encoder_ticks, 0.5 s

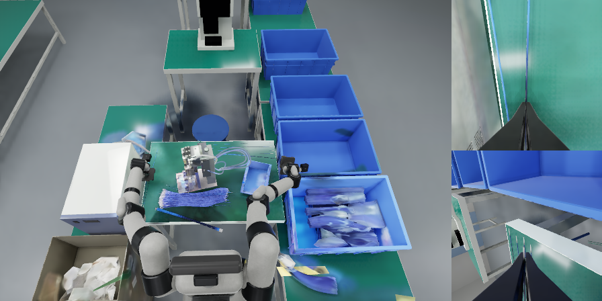R joints -45 -13 94 -55 18 47 7, 599 -393 68, 79 -6 -60, -60 9 -80, 1. L joints -40 28 -24 -51 29 63 -19, 533 362 13, 21 -3 -98, -8 -100 1, 1. Camera -90 -46 1288, 53 -2 -85, -3 -100 0
1531,1896,3119,1425,2251,2579,2125,1,1588,2371,1776,1470,2381,2760,1835,1

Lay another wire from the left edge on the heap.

1531,1896,3119,1425,2251,2579,2125,0,1591,2377,1775,1456,2397,2764,1844,0
